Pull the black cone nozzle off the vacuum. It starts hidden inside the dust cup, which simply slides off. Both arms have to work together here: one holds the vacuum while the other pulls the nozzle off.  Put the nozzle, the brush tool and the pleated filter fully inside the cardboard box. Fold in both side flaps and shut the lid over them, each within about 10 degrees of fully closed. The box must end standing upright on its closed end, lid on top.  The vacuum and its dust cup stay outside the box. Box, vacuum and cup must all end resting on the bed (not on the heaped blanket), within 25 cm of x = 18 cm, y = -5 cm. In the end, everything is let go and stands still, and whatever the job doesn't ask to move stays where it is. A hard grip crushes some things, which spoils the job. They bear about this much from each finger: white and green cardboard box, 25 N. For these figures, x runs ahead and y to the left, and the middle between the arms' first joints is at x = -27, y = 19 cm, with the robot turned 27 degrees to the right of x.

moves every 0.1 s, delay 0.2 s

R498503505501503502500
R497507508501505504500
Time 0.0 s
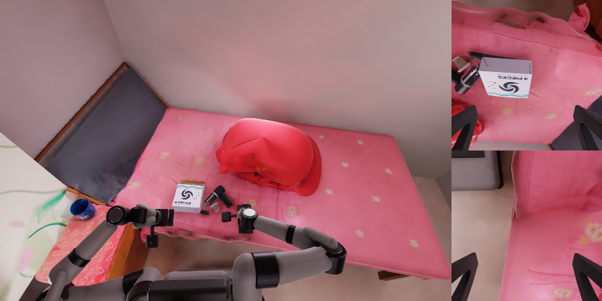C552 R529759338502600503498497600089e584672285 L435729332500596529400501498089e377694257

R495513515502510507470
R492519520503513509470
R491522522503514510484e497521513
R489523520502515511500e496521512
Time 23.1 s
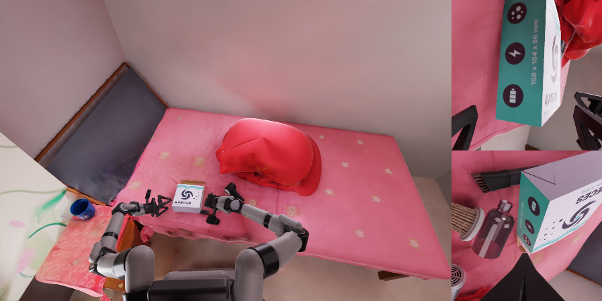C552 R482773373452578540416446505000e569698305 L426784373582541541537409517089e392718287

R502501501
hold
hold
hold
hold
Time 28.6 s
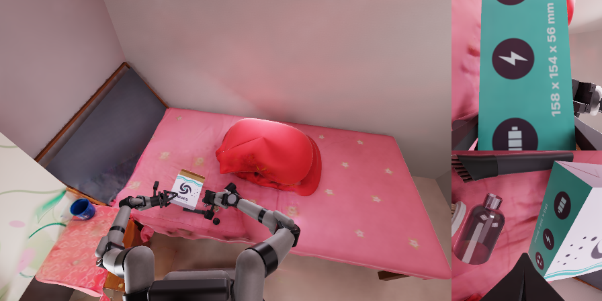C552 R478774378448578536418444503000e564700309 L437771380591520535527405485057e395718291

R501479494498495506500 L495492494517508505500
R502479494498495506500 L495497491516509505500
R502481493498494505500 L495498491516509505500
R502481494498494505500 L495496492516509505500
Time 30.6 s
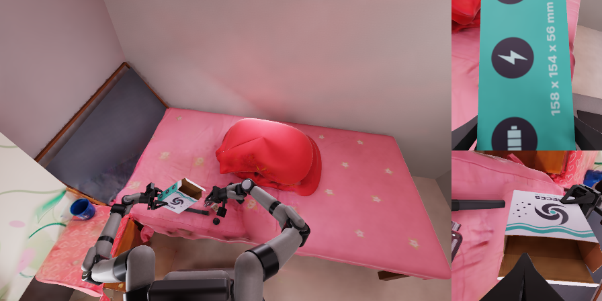C552 R480750365420560500440420491000e568691308 L427765372594533511516488402057e389719281

L498503498509505502500
R499499499 L500503498505503501500
R500499498500498502500 L500502498506504502500e500497503
L499501499505503502500e499495503
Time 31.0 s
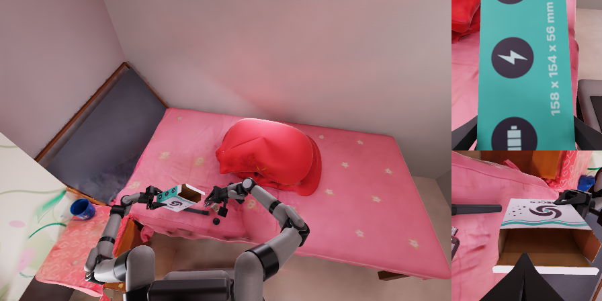C552 R481749364419558497442419491000e568691308 L426766372593536509509503400057e390720281

hold
L499496502
L499497501
hold
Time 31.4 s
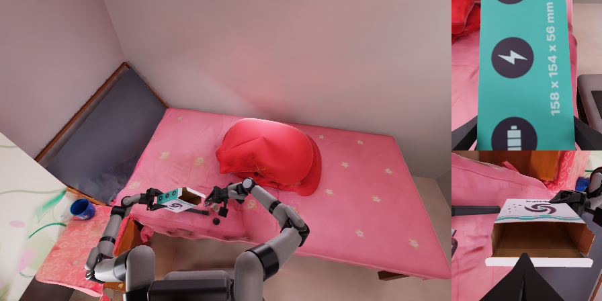C552 R481749364418557496443418490000e568692308 L426767371593536508506507400057e390720282

hold
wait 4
R496503500500500500490
R492506500
R483513499
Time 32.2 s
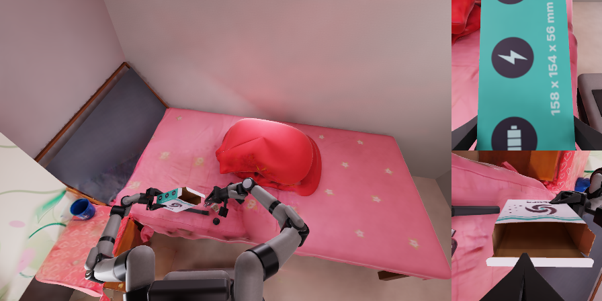C552 R480749364418557496444418490000e567693309 L426767371593537508506507400057e390720282

R477518500
R473522500501501500500
R472523499
R480517504
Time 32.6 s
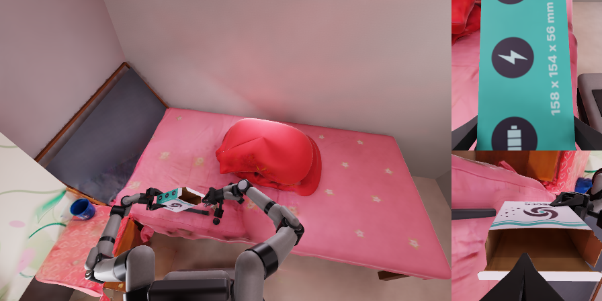C552 R472755364417556497445417489000e564697311 L426767371593537508506507400057e390720282

R488509511
R495503516
R497498518
R496498517
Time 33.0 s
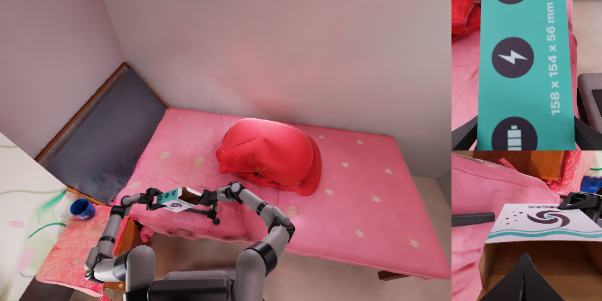C552 R467761367418557497444418491000e558702314 L426767371593537508506507400057e390720282

R495498516
R495498516
R495497517
R496497517
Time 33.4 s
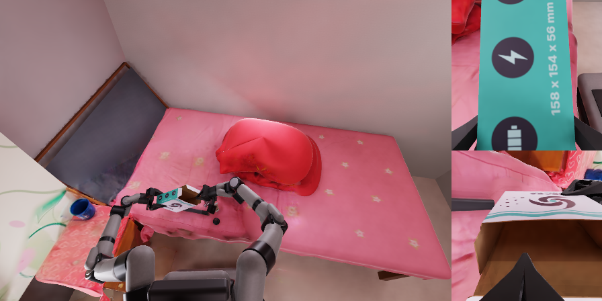C552 R466761374418557497444418491000e551703317 L426767371593537508506507400057e390720282

R495497515
R494498512
R494498509
R497501499
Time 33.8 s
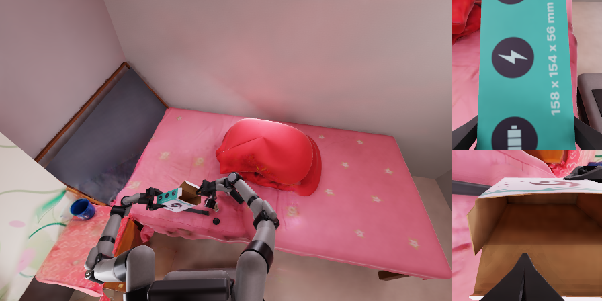C552 R465761380418557497444418491000e545704320 L426767371593537508506507400057e390720282

R501503491e511509493
R506511485e517514489
R513523484
R517529489
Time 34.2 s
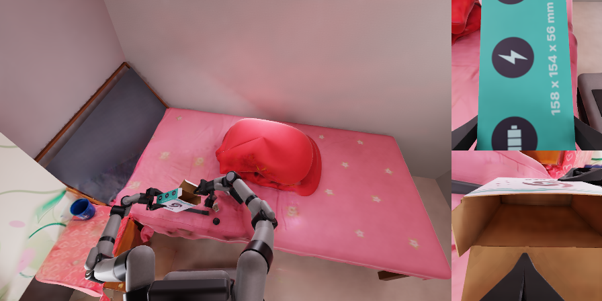C552 R463760378417555496446417488000e545705319 L426767371593537508506507400057e390720282

R516527494
R513521499
R512518502
R507511502e496515496
